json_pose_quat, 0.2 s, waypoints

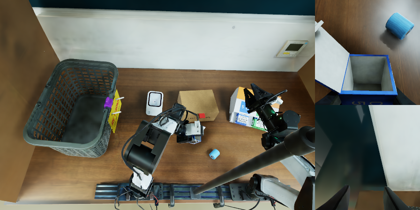R 358 -203 329, 90 39 18, 9 24 -97, 38. L 243 -1 76, -2 -72 -70, -100 5 -2, 42. Camera -119 211 940, 54 -3 -84, 0 -100 4
{"right": {"position": [0.358, -0.203, 0.329], "rotation": [0.676, -0.502, 0.400, -0.361], "gripper": 0.038}, "left": {"position": [0.243, -0.001, 0.076], "rotation": [0.275, 0.631, -0.672, 0.274], "gripper": 0.042}}

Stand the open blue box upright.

{"right": {"position": [0.358, -0.203, 0.330]}, "left": {"position": [0.227, 0.011, 0.067], "rotation": [0.367, 0.586, -0.644, 0.327], "gripper": 0.036}}
